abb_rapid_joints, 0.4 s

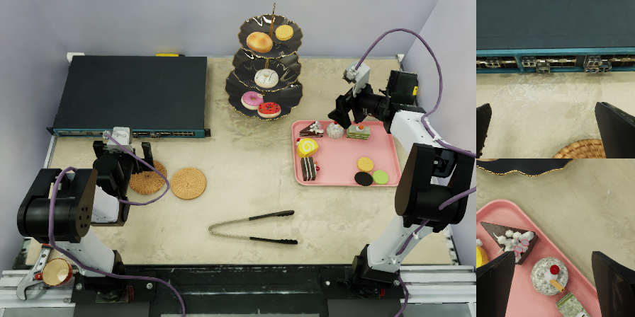R joints -10 102 68 -9 -44 -40, 459 -289 124, 64 58 -50, 71 -70 10, 66. L joints -1 97 14 70 0 2, 369 299 53, 97 -2 -23, -2 -100 -3, 88. Camera -147 16 954, 47 -2 -88, -2 -100 1
T_ROB_R: MoveAbsJ [-10.2,101.6,68.4,-9.4,-43.7,-39.8], vmax, fine, tool0;
T_ROB_R: g_MoveTo 65.7;
T_ROB_L: MoveAbsJ [-0.6,96.5,13.7,69.9,0.2,2.3], vmax, fine, tool0;
T_ROB_L: g_MoveTo 87.8;

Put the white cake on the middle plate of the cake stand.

T_ROB_R: MoveAbsJ [-16.2,114.0,89.8,-49.3,-55.8,-70.8], vmax, fine, tool0;
T_ROB_R: g_MoveTo 65.1;
